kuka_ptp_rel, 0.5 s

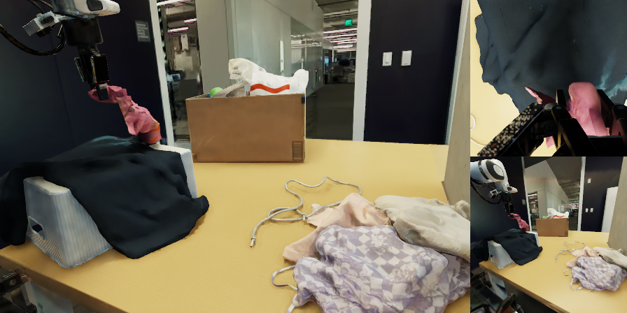R joints 14 17 8 -96 -5 120 40, 633 228 326, 11 0 -99, 28 96 3, 37. Camera 190 -442 359, 80 53 -27, 53 -84 -6

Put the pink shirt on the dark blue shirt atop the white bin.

PTP_REL {A1 1.11, A2 -3.68, A3 0.71, A4 -13.11, A5 -0.90, A6 9.00, A7 3.38}
GRIP(0.2)
